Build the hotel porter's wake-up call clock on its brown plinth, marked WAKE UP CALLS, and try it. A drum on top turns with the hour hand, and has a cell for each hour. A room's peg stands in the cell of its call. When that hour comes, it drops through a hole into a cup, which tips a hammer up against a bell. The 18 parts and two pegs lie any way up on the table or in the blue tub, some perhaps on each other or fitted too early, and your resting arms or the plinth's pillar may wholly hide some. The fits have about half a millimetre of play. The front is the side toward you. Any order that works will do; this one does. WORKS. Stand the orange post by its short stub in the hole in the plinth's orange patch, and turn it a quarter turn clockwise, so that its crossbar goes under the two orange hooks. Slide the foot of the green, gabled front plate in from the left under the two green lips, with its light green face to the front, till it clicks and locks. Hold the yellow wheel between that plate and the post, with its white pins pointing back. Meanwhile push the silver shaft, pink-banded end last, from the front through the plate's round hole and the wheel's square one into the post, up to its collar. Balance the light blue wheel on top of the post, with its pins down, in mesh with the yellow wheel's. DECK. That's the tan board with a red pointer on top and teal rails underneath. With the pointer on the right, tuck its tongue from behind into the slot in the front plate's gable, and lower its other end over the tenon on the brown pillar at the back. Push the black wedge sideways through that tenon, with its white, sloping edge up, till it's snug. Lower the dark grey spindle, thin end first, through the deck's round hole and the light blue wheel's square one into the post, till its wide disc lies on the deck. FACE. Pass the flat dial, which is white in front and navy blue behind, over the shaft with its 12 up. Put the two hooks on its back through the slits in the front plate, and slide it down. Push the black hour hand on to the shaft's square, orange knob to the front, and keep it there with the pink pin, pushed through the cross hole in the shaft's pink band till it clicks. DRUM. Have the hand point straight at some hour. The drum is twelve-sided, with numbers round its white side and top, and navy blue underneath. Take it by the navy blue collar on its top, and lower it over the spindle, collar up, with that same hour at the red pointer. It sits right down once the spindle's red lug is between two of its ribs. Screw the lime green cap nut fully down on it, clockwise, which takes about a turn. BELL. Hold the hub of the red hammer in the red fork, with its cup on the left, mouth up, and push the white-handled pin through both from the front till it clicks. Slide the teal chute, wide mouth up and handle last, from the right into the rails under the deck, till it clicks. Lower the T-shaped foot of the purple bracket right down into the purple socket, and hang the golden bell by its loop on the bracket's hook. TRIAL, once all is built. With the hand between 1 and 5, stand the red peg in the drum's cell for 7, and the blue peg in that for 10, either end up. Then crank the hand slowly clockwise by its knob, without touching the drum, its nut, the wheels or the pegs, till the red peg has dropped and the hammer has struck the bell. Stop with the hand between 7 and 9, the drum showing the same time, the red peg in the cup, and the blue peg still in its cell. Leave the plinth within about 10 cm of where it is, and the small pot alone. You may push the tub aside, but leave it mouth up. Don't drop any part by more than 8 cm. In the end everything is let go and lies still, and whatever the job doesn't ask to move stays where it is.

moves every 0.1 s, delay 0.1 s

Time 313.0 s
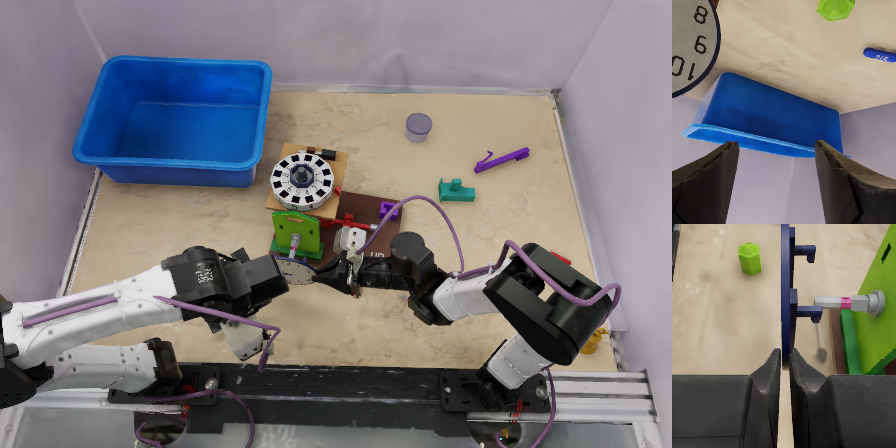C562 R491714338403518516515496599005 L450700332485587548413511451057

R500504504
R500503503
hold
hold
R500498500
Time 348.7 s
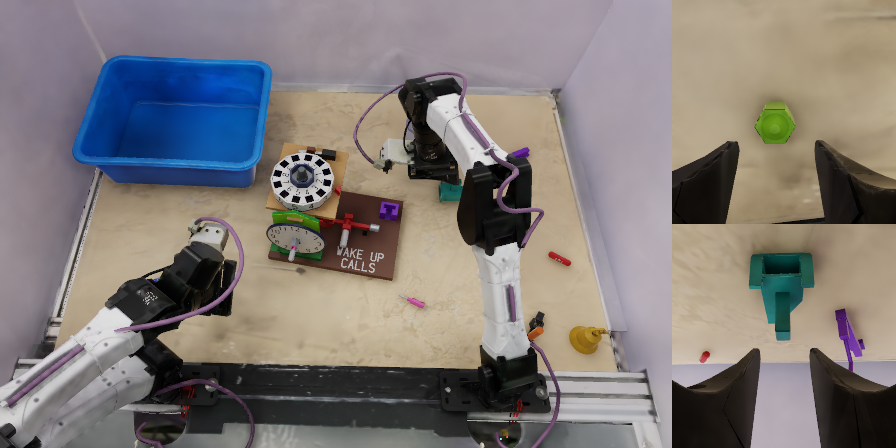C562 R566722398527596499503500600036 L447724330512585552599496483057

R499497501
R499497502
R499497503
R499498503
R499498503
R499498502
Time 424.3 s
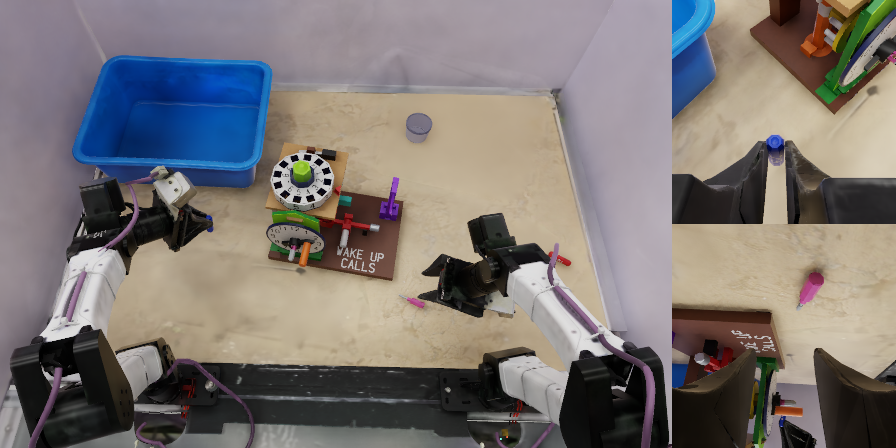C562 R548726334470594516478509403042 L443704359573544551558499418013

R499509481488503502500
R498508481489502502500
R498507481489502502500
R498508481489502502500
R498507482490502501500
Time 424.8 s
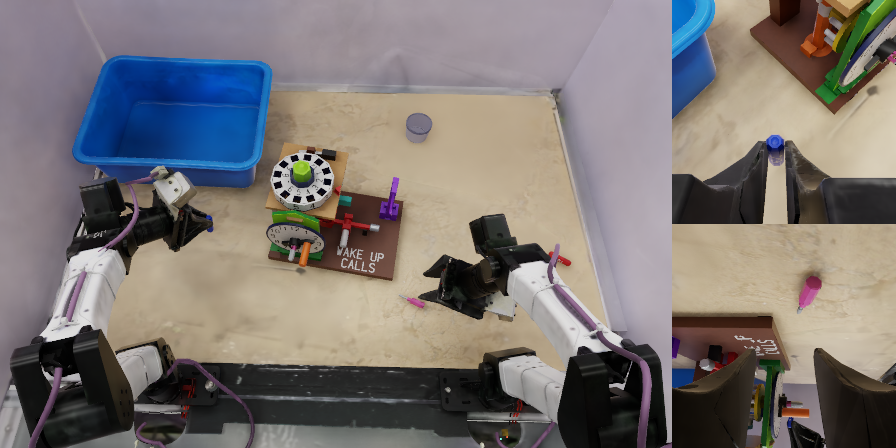C562 R548727333470594514474506404042 L443704359573544551558499418013

R499505485492501501500
R500503490495500500500
R500501494
R500500498
hold
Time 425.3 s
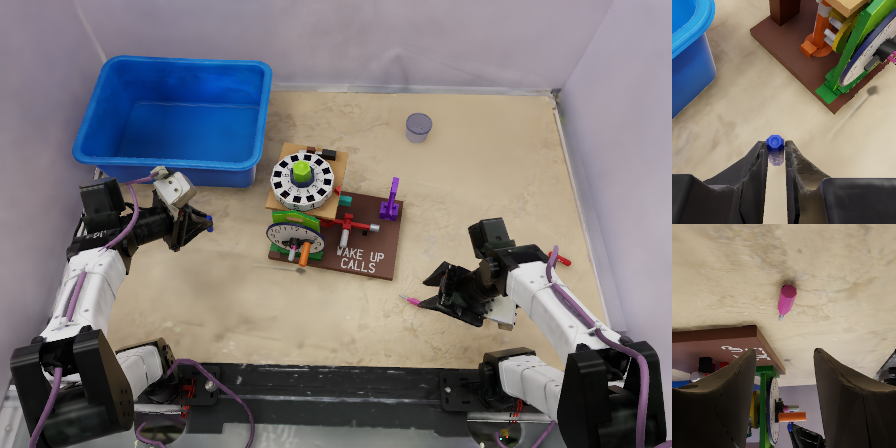C562 R548728330468595508473499404042 L443704359573544551558499418013

hold
hold
hold
R499504500500498499482
R497508499499497498482
R497514499499497498487
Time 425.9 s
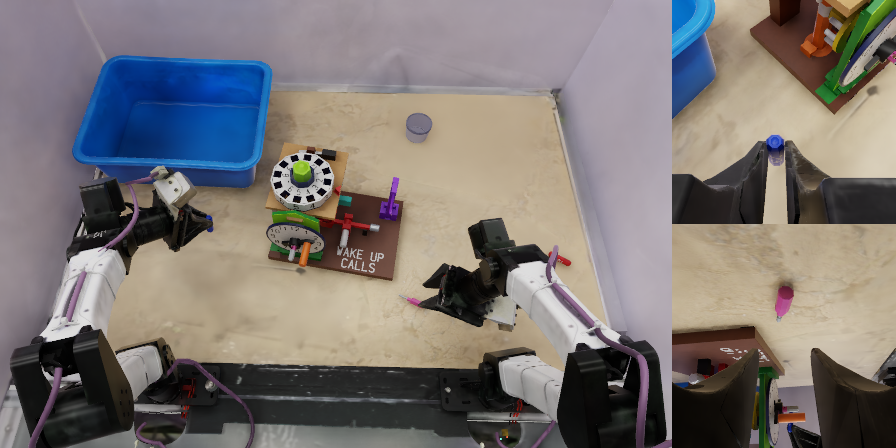C562 R548729329469595506473497404031 L443704359573544551558499418013

R498518501501497498500
R500520504503499499500
R501520508504500499500
R500516510505500499500
R500513511505500499500
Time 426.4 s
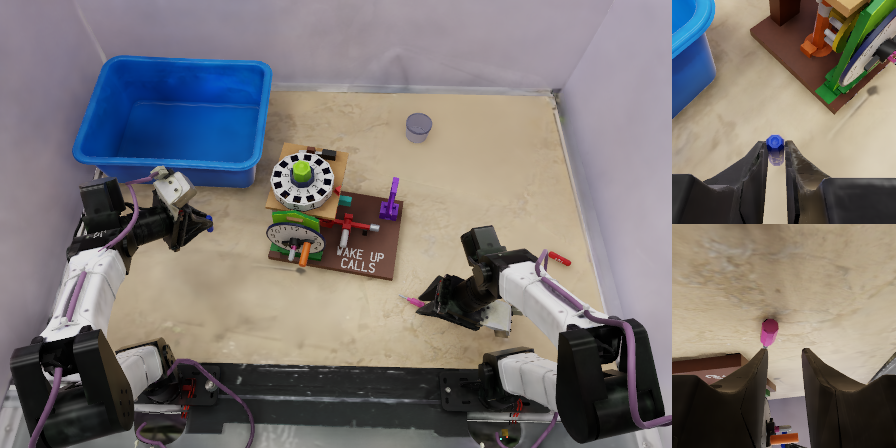C562 R547735326469595501475493403024 L443704359573544551558499418013

R500510511506500500500
R500508510505500500500
R501508506504500499500
R502507504503500498500
R502504505503500498500
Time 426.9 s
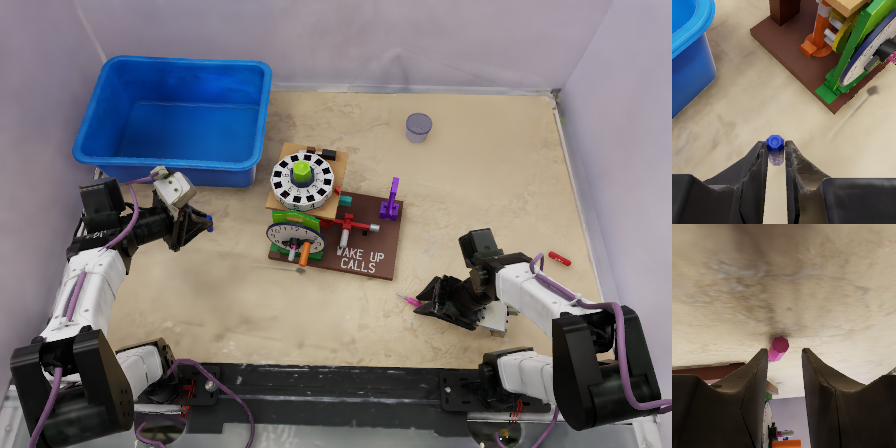C562 R547739327468595503475495403024 L443704359573544551558499418013

R501501507504500498500
R501500507503500498500
R501500506503500498500
R501500505
R501500504
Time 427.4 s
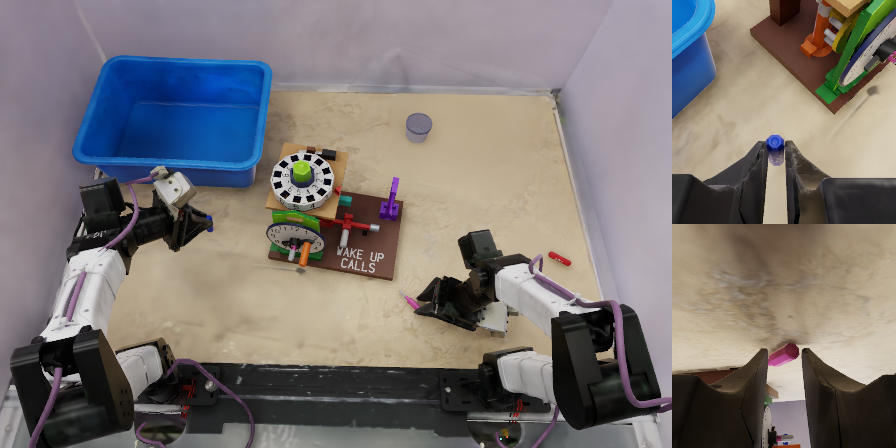C562 R547739328470595504475496403024 L443704359573544551558499418013

R500500503
R500499502
hold
hold
hold
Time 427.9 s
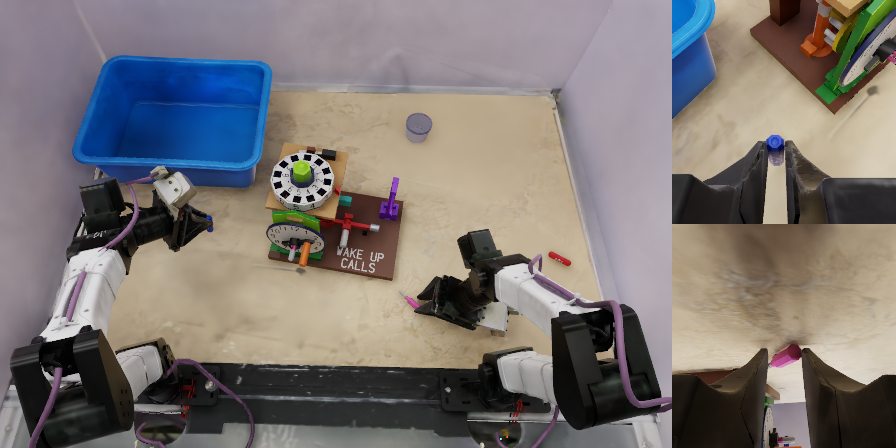C562 R547740328471595505475497403024 L443704359573544551558499418013

R497499502500498501500
R494498504
R494498506
R495497509
R497496509
R498497507
R498496505
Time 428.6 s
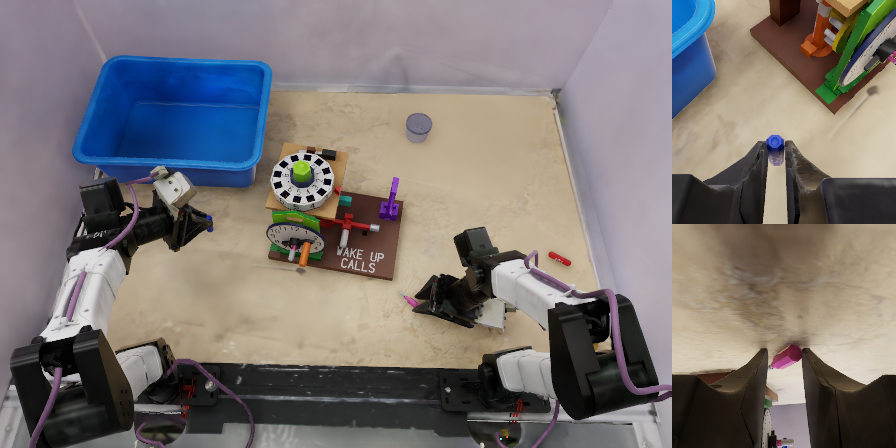C562 R546740329471596503477496403024 L443704359573544551558499418013

R498497505
R498497504
R498497504
R499497504
R499497503
R499498501
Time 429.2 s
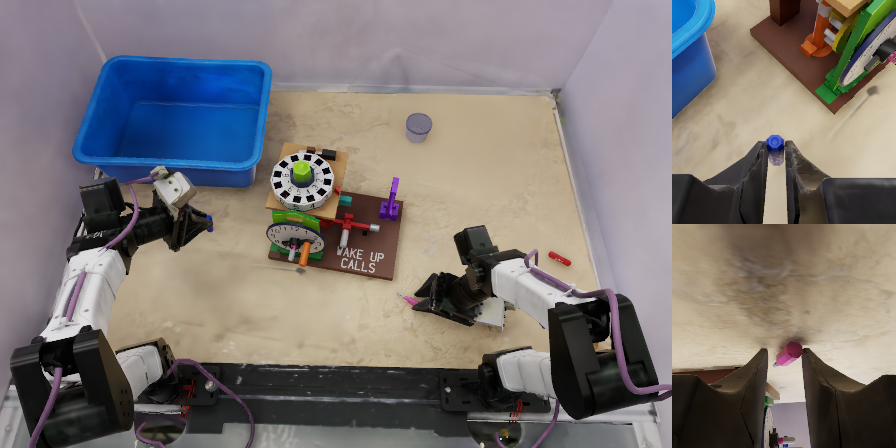C562 R546740330470595504477497403024 L443704359573544551558499418013

hold
hold
hold
R500501499500499500476
R500501498500499500476
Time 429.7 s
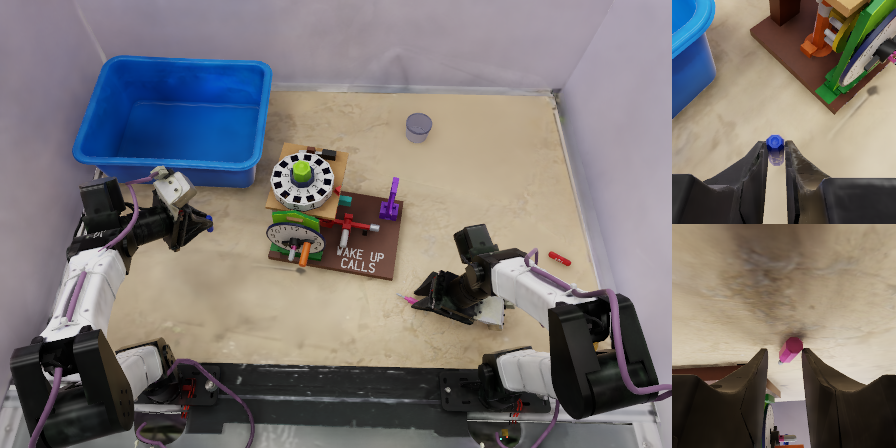C562 R546739331470595505477498403020 L443704359573544551558499418013

R500501498500500500484
R500501498500500500490
R500501498500500500490
R500501498500500500490
R500502498
R500501498
R500502498
R501502497
R501502497
R501501498
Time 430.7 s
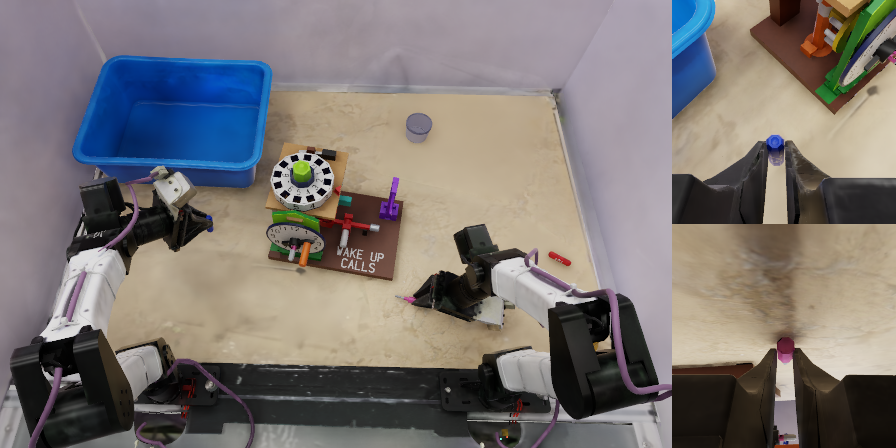C562 R546739331470595505477498403011 L443704359573544551558499418013

R501501498
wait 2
R501495496498499499490
R501489493497497499490
R496478492501489500490
R490467494506480501490
R481458500514468502490
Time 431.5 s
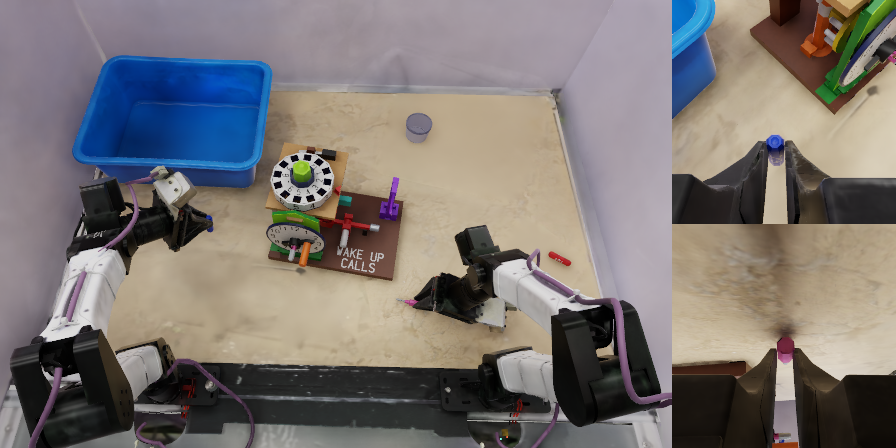C562 R546738329470595503478496403011 L443704359573544551558499418013

R476455501519460503490
R472455502524454501490
R471454504528450500490
R468452506533447498490
R467451510537446497490
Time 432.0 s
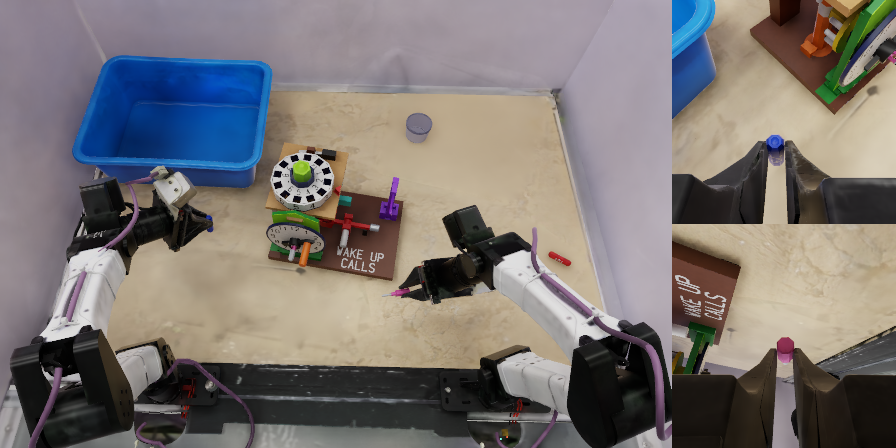C562 R536722331464592512527523406011 L443704359573544551558499418013

R466454511537448497490
R466457511537450497490
R465460511536453497490
R462463512536454497490
R458464514537454498490
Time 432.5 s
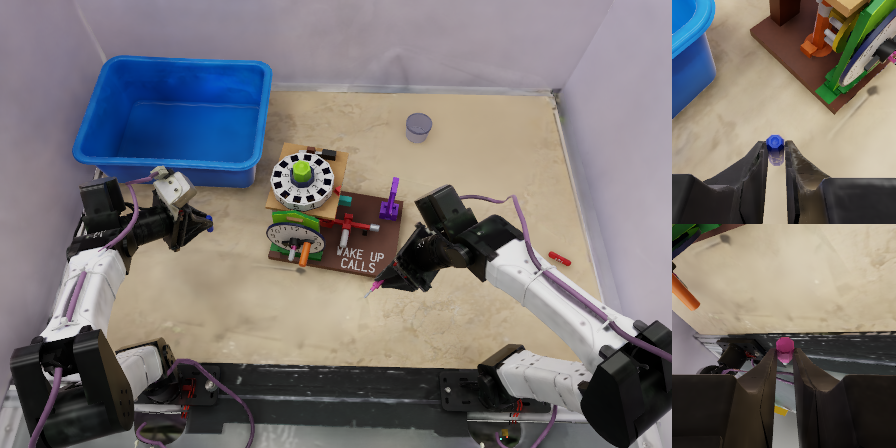C562 R524708332455587520570548447011 L443704359573544551558499418013

R454464516539454499490
R448465519541454500490
R444465521543455501490
R441468524543458501490
R440469527543461501490
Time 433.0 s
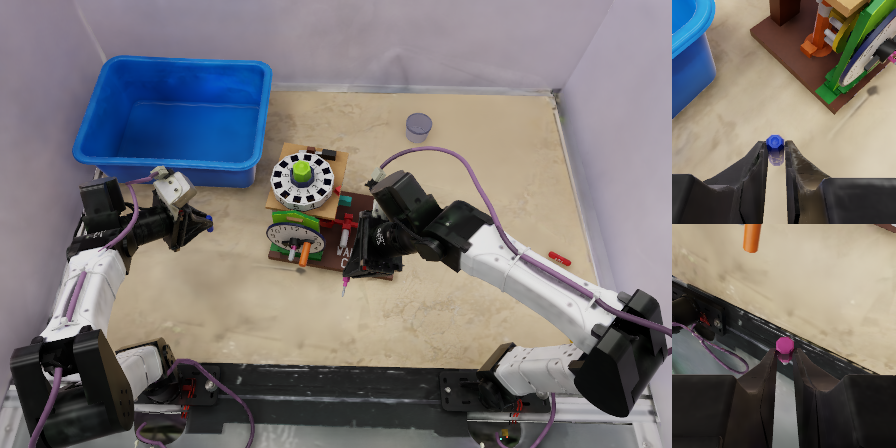C562 R506698333444580522583553518011 L443704359573544552558499418013

R443473529541467500490
R445476530540471500490
R450480531539477498490
R454483532538481497490
R458485533536485496490
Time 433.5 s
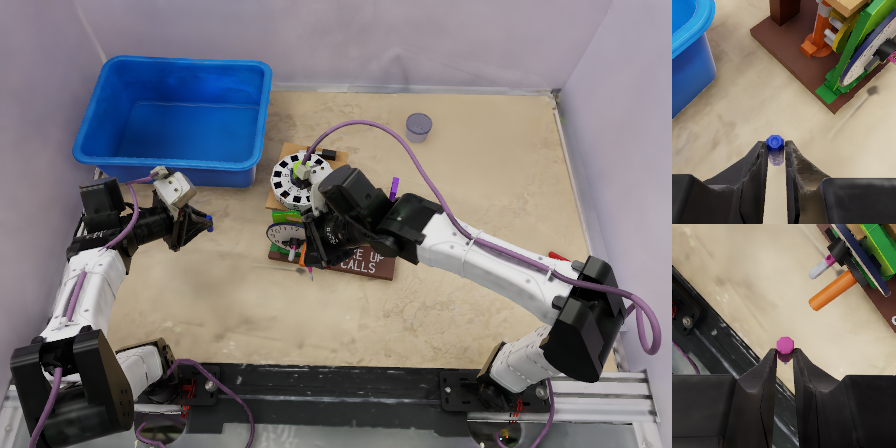C562 R489696338439575527568532566011 L443704359573544552558499418013

R462488533534488495490
R467491532532490494490
R470494531529491493490
R475495529526493493490
R477496529524494494490
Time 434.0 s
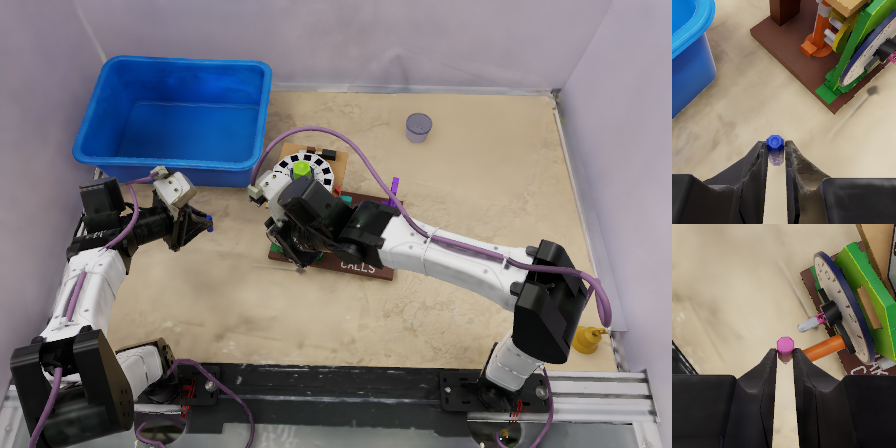C562 R480699344443574536558504582011 L443704359573544552558499418013

R480496527522495494490
R482495526520496495490
R482492523516497498490
R483489520513498500490
R484485516511499503490
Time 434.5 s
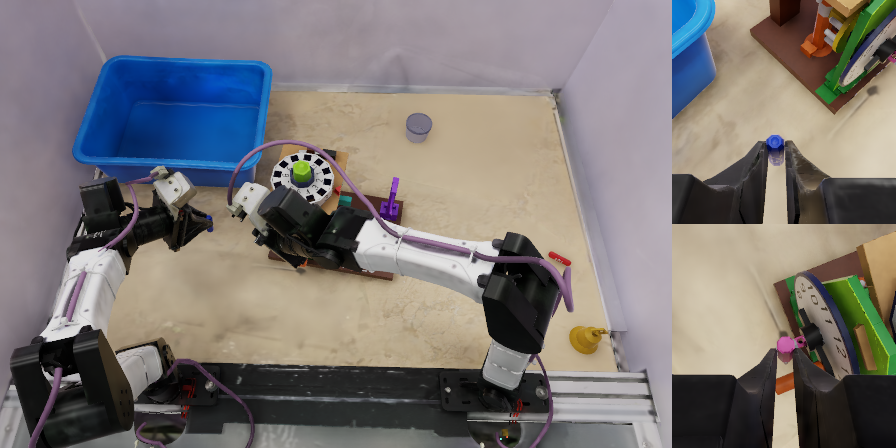C562 R477706349451575544549482585011 L443704359573544552558499418013

R484482514509500504490
R485481512508500505490
R485482511507500506490
R486483511506500505490
R486484510506500505490
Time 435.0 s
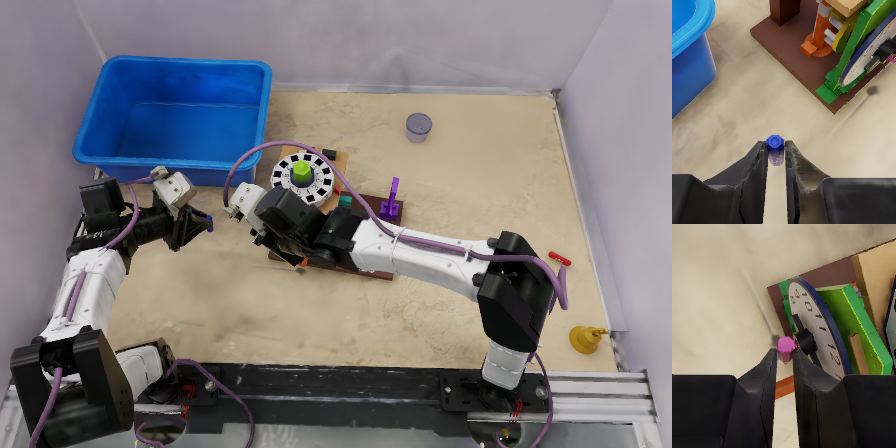C562 R477706351452575546548478585011 L443704359573544552558499418013

R487485509506500505490
R491489506504500504490
R496495503502500502490
R499498502
hold
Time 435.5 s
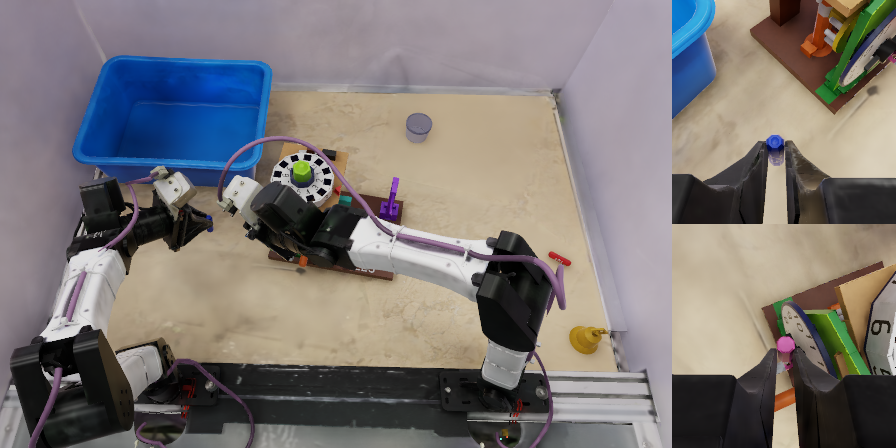C562 R473702353449570550549476584011 L443704359573544552558499418013

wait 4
R502503502
R503505504498500501490
R504507504
R504510503
R505512501
R506514499
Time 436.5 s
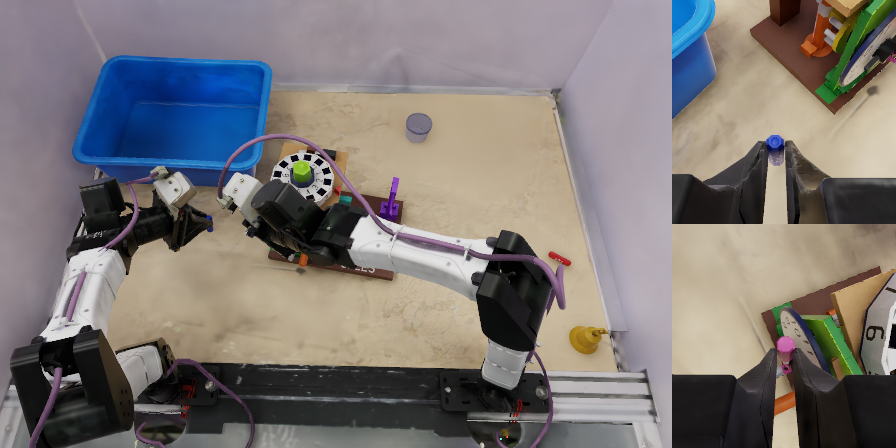C562 R473701354448569550549476584011 L443704359573544552558499418013

R506513498
R505510498
R505508499
R505508499
R505507498
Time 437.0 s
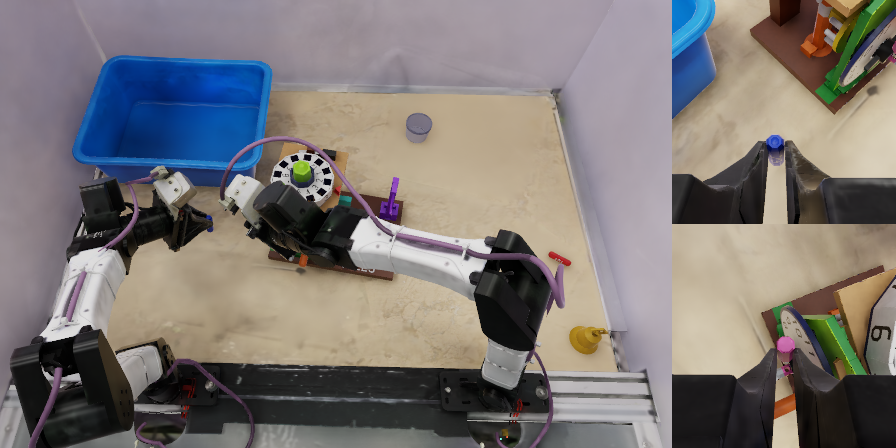C562 R473704354448569550549477584011 L443704359573544552558499418013

R503503499
hold
R500498499
R500497500
R500498500
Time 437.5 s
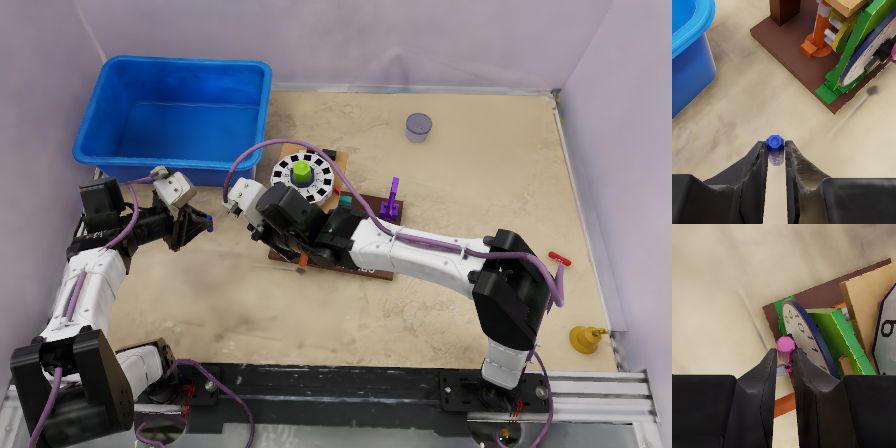C562 R474706354448570548549478585011 L443704359573544552558499418013

R500497500
R500497500
R500497500
R500497500
R500497500
R500497500
R501497500
R502497501
R502497501
R503497501
R503499500
R503500500
R502501500
R502502500
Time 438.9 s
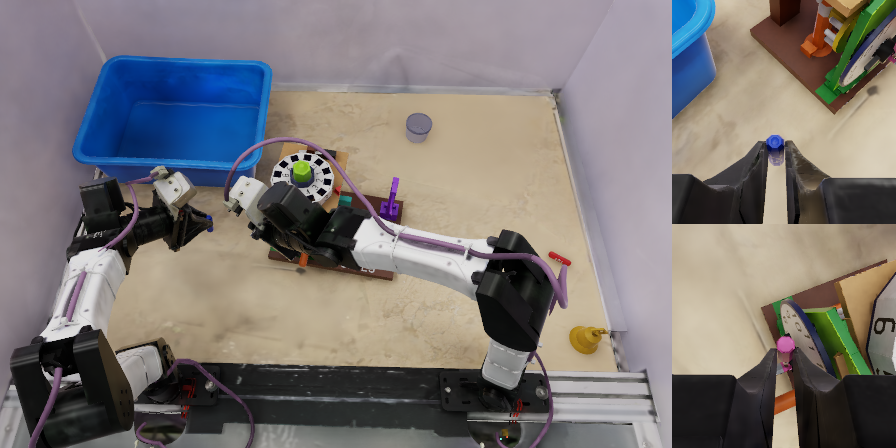C562 R474704354447570549549478584011 L443704359573544552558499418013

R502502500
R502502500
hold
hold
hold
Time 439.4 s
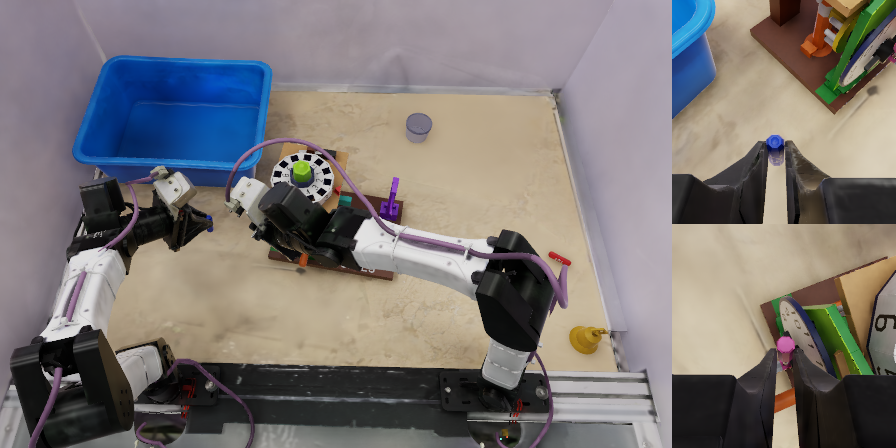C562 R475705354448570549549478584011 L443704359573544552558499418013

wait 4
R500501500
R500502500
R500503500
R501504500
R501504500
R500503500
R500502500
R501502500
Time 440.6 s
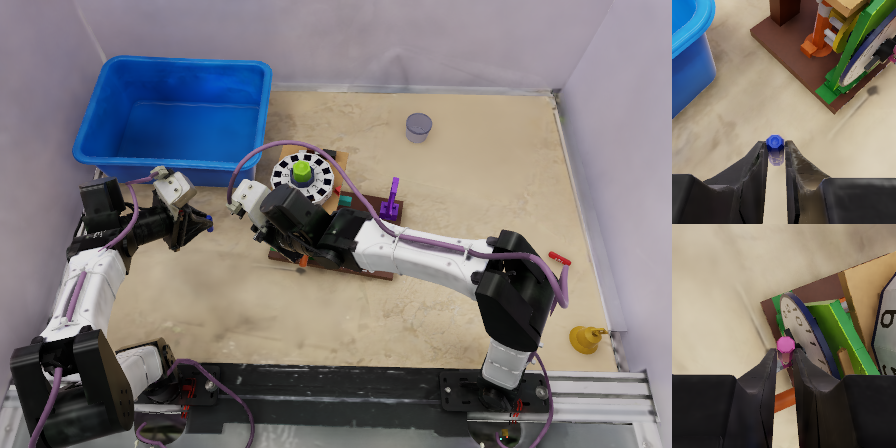C562 R476706354448570549549478584011 L443704359573544552558499418013

R500502500
hold
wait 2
R501503500
R502505500
R503506500
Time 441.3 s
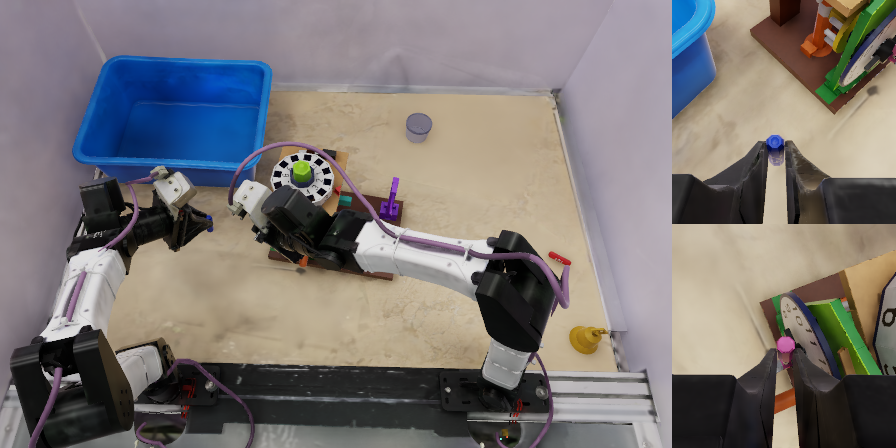C562 R476707354448570549549477584011 L443704359573544552558499418013

R503507500
R503508499
R504510499
R505511499
R505512499
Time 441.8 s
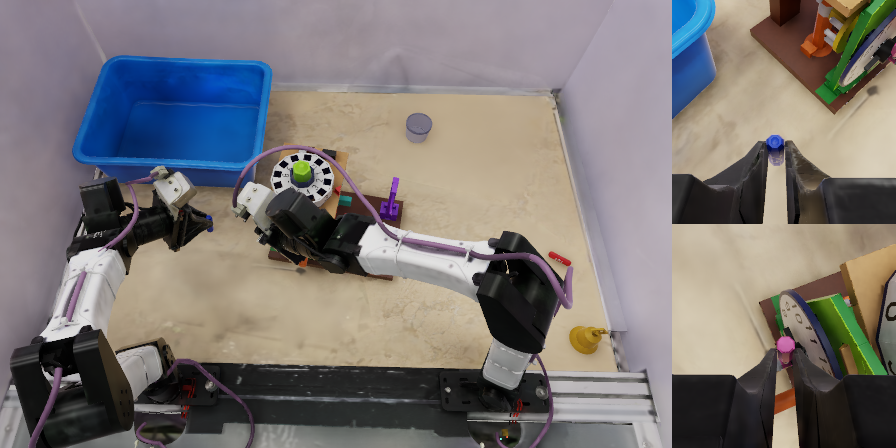C562 R477708354447569549549478584011 L443704359573544552558499418013

R504510499
R504508500
R502505500
R502505500
R502505500
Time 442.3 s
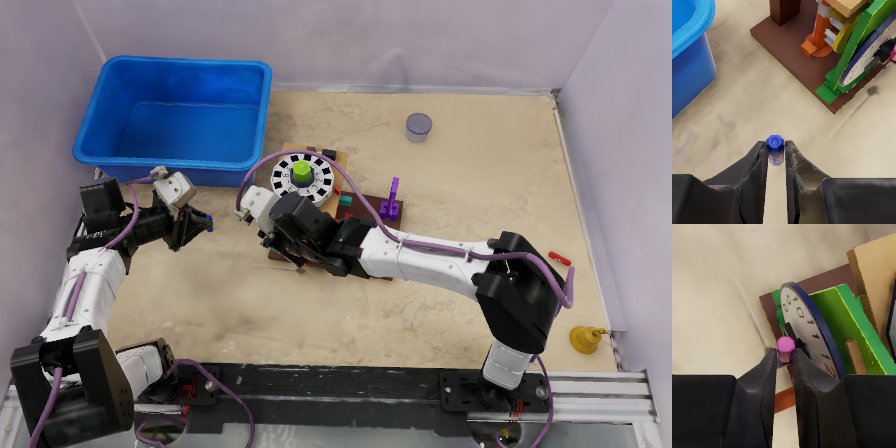C562 R478710353447569549549478584011 L443704359573544552558499418013

R502505500
R502505500
R502505500
R502504500
R502504500
R502504500
R502504500
R502504500
R502504500
R502504500
R501502500500500499514
R501500500500500500513
R501501500500500500512
R499498500
R498491494
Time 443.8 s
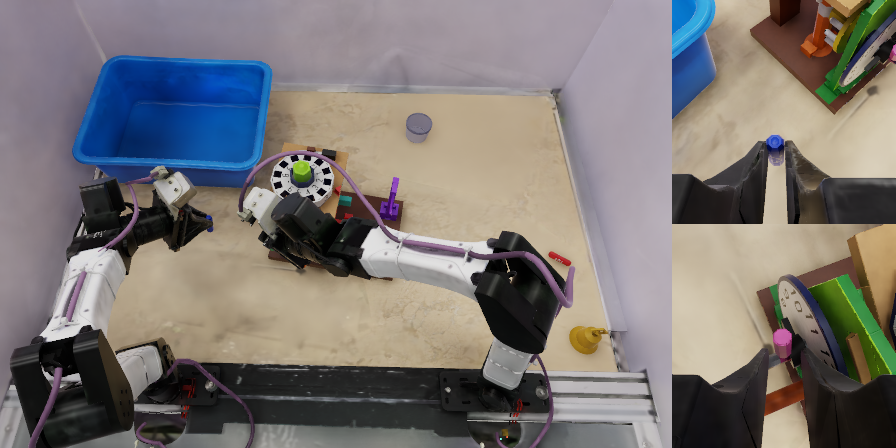C562 R479712353448570549549478584023 L443704359573544552558499418013

R500486489500499501500
R503481483498498502500
R506474480496499504500
R511467475490500509500
R515465471484502512500
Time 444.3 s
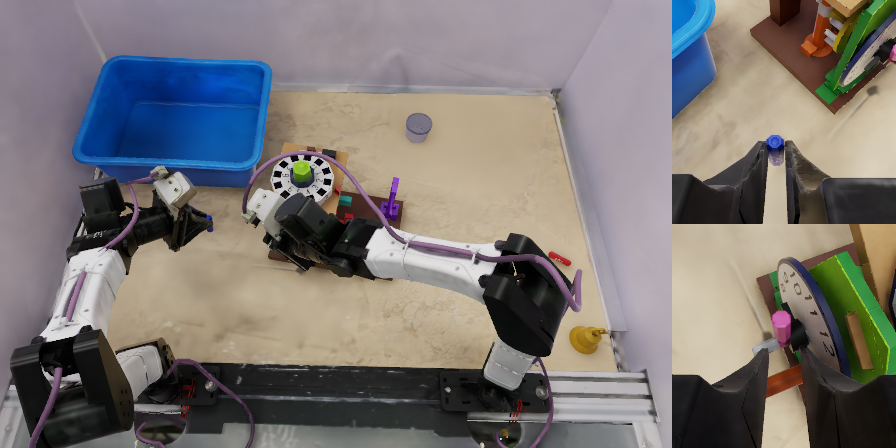C562 R482710351449572547549479585023 L443704359573544552558499418013

R526470471478506512500
R534475472474509511500
R546484475470516509500
R553490474467520508500
R563495477463529507500
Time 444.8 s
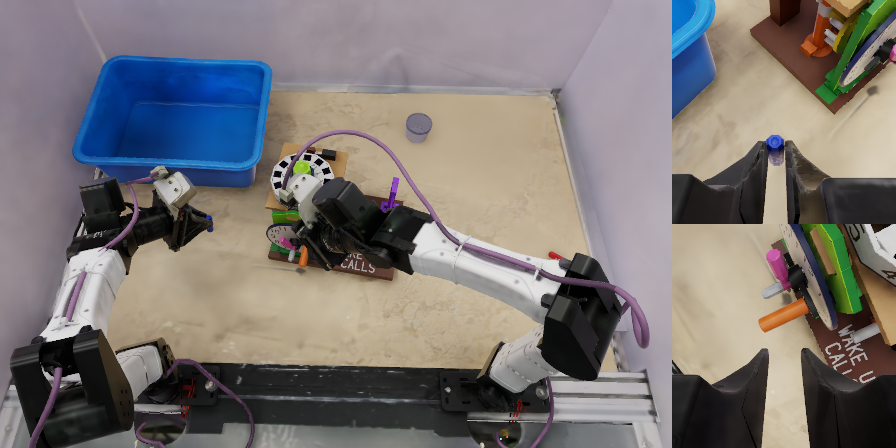C562 R494701345445574538560504580023 L443704359573544552558499418013

R570497481461537506500
R575499487461547504500
R577502490461553503500
R576508488463558500500
R576513486465561497500
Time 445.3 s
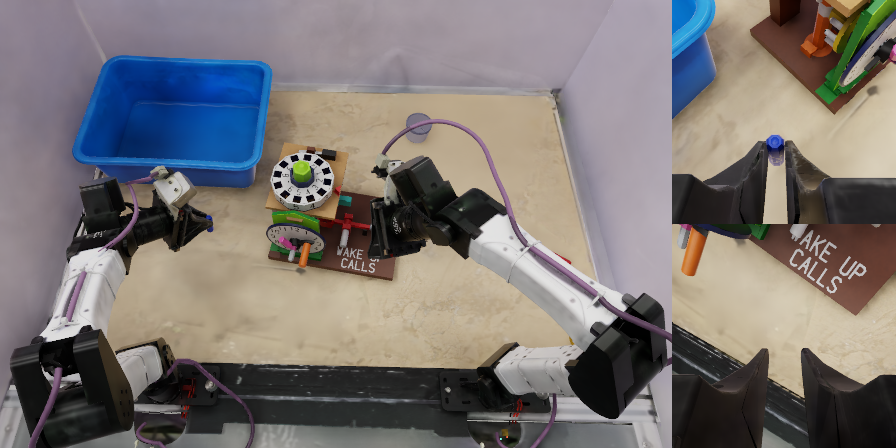C562 R524700344459585533590532529023 L443704359573544552558499418013

R576516479466564493500
R578517476468567490500
R581517473471571486500
R583517470473572482500
R585515469477573478500
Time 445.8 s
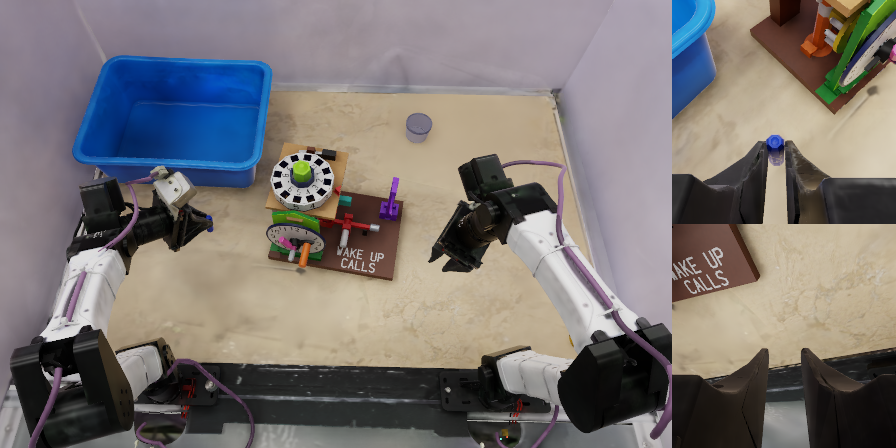C562 R551706340485596523584524452023 L443704359573544552558499418013

R587514469479572474500
R589512470482570470500
R591510470484568467500
R587508470486563466500
R584505470487559465500
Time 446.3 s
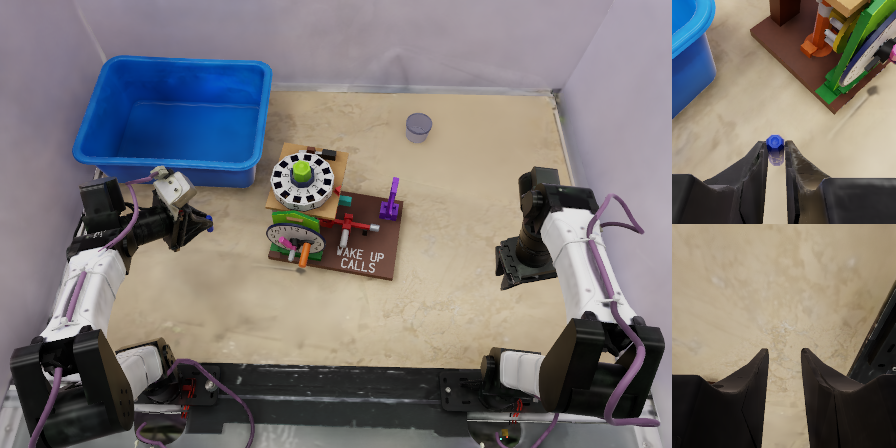C562 R586712331524597493506491401023 L443704359573544552558499418013

R576503471489551467500
R570501472490546468500
R562499474492539471500
R557497476493534473500
R549497480494526476500
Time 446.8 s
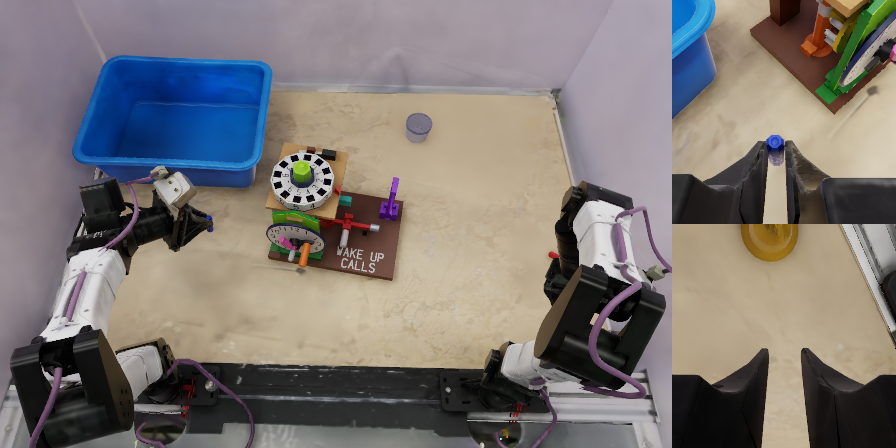C562 R611716321538584461443488419023 L443704359573544552558499418013

R543497485495521479500
R533496490496514483500
R526495492497510487500
R517493496497506490500
R512492498497503492500
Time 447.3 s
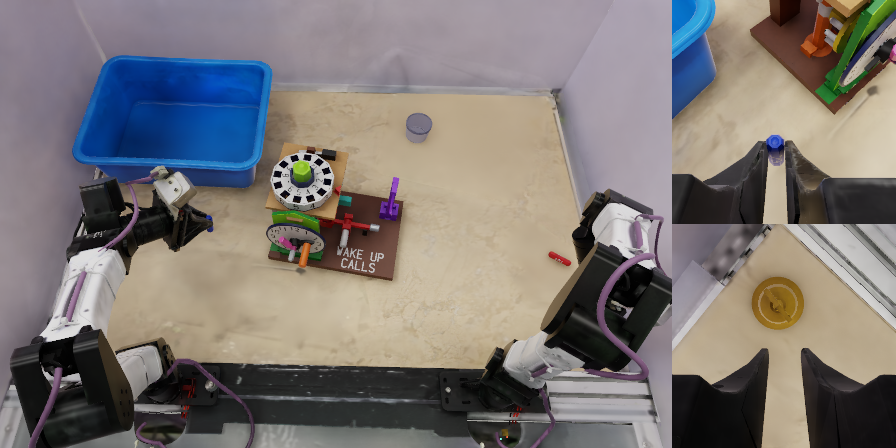C562 R622718316540575448424495435023 L443704359573544552558499418013

R508493499497501494500
R507492499497500495500
R506492499497499496500
R505492499497499496500
R504493499497499497500
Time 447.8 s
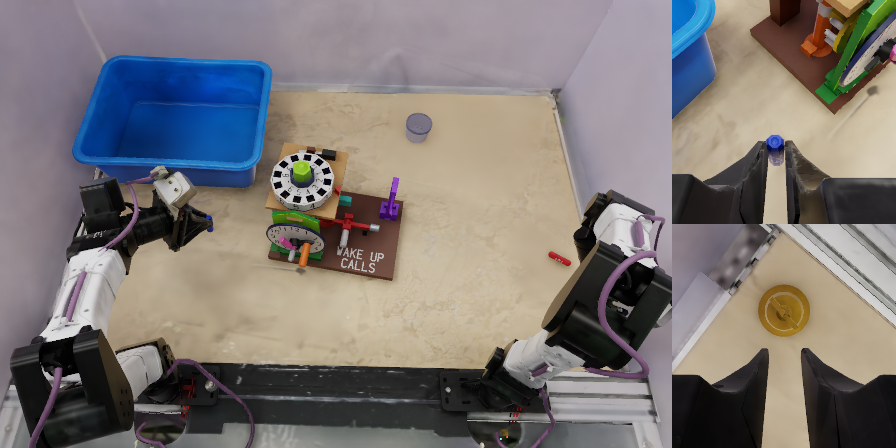C562 R623718315542574447422498437023 L443704359573544552558499418013

R503494499497500498500
R501496497
R498498497
R497499497
R497500498
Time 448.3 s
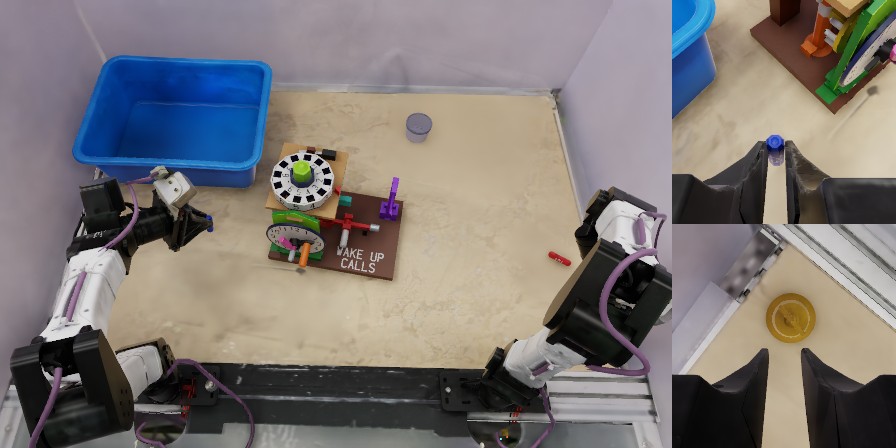C562 R625717315544571445422499437023 L443704359573544552558499418013

hold
hold
hold
hold
R500503500501499501540
R500505500500499501540
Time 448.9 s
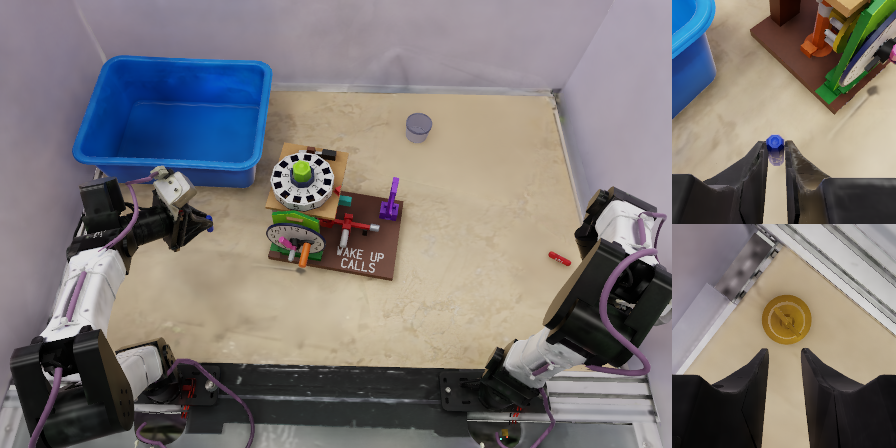C562 R625716315543571444422498438028 L443704359573544552558499418013

R502512498501499501535
R503519496501499500507
R505528494
R507533494
R511533495
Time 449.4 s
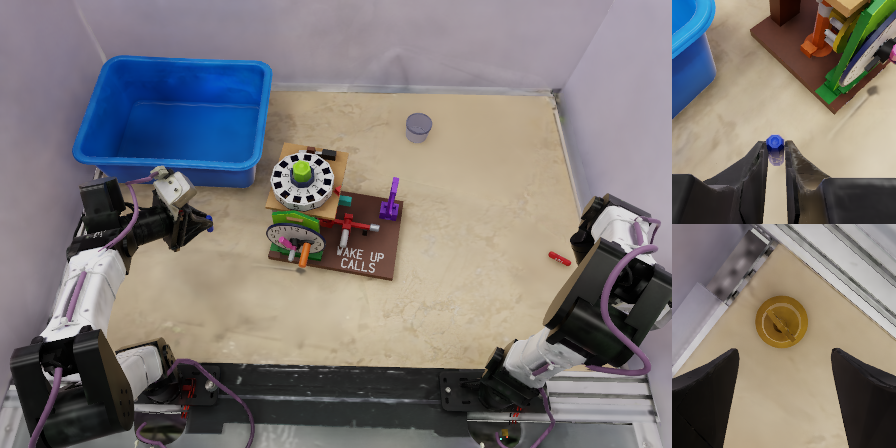C562 R624721313543571444422497437068 L443704359573544552558499418013

R512532496
R512528497502498498500
R511524498502498498500
R510519499502498498500
R509515500
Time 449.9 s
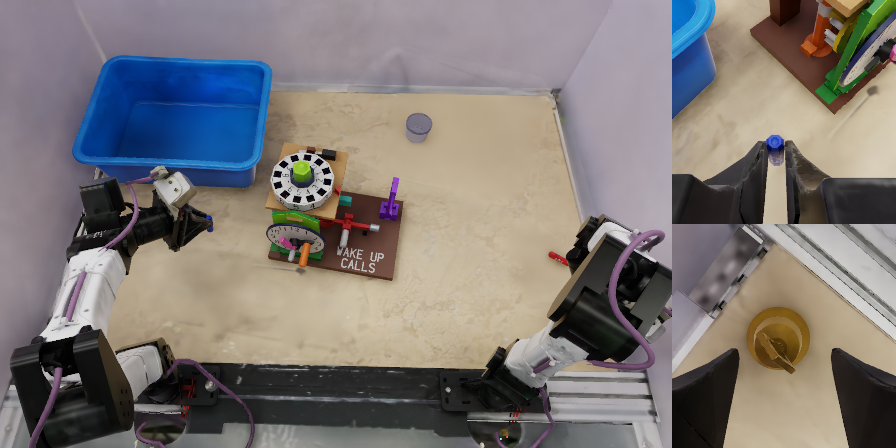C562 R626730310542571444422497437068 L443704359573544552558499418013

R507511500
R505508499
R504506499
R503505498
R503504497
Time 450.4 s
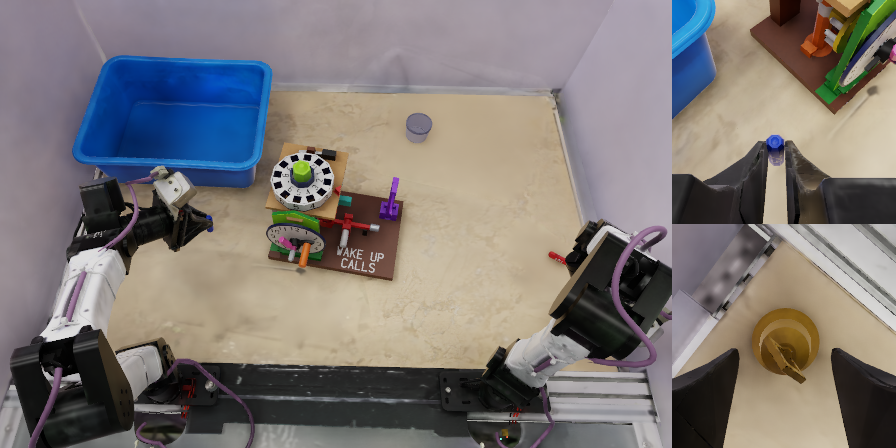C562 R627733311544571445423499437068 L443704359573544552558499418013

R503504497
R502504497
R502503499
R501501500
hold
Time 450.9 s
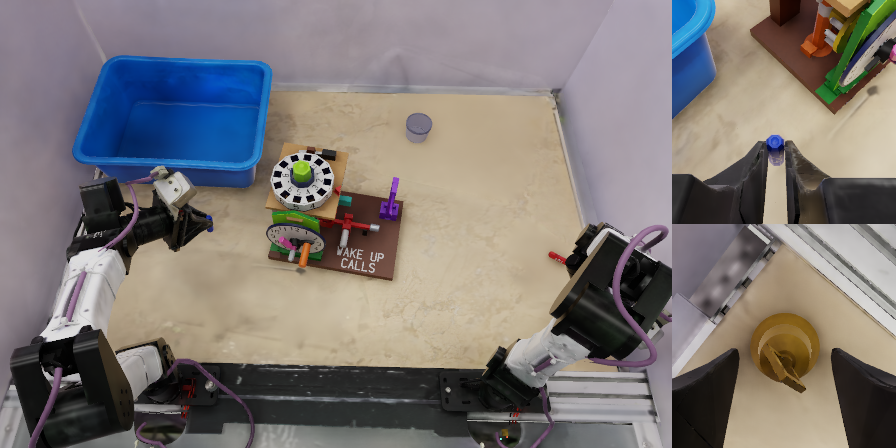C562 R628734310544571445423499436068 L443704359573544552558499418013

hold
hold
hold
R500499499500501500460
R500498497500501500460
R500498498500500500464
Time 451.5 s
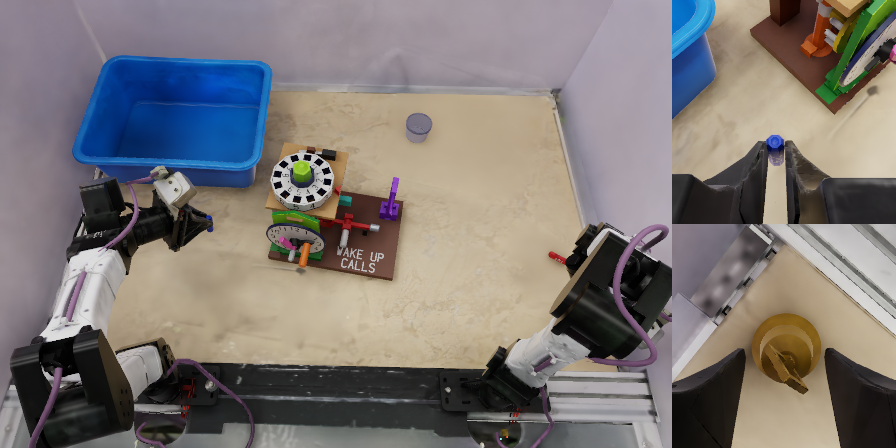C562 R628734310544571445423499436058 L443704359573544552558499418013

R500498498500500500483
R500498499500500500483
R500498499501500500483
R497492499499499501490
R495486498498499503490
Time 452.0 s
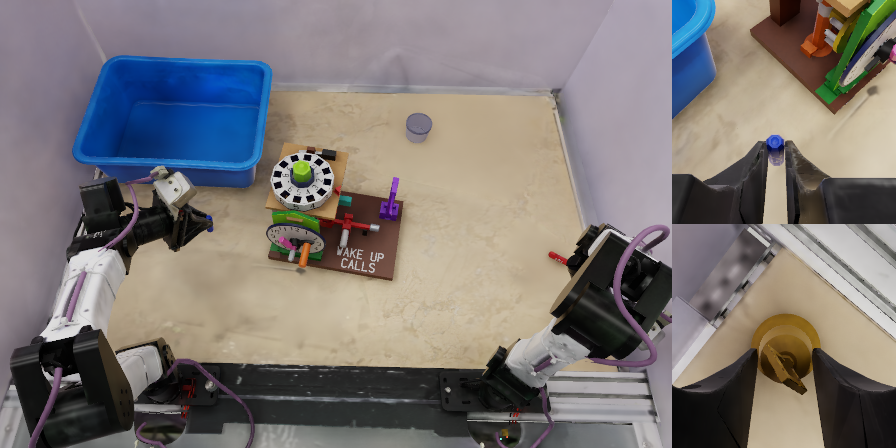C562 R628734310544571445423498437040 L443704359573544552558499418013

R483477506498489508490
R472468513499479513490
R458467525502466519490 L503494504502501500490
R446472532504458526490 L506487509503502500490
R437481533503452530490 L510474519506503500490
